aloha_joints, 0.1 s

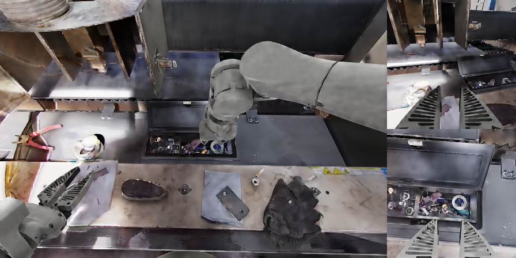R joints 50 -25 -116 -73 159 -39 -53, 627 -91 66, 26 1 -97, 5 -100 1, 47. L joints 95 25 -26 -145 -34 33 -7, 478 285 121, 92 -21 -34, -22 -98 0, 39. Camera 279 -31 616, 59 1 -81, 2 -100 0
[1.666, 0.432, -0.457, -2.532, -0.594, 0.580, -0.124, 0.32, 0.880, -0.433, -2.025, -1.266, 2.780, -0.672, -0.917, 0.39]

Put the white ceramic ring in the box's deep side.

[1.666, 0.432, -0.457, -2.532, -0.594, 0.580, -0.124, 0.33, 0.931, -0.551, -2.037, -1.340, 2.853, -0.762, -0.965, 0.36]
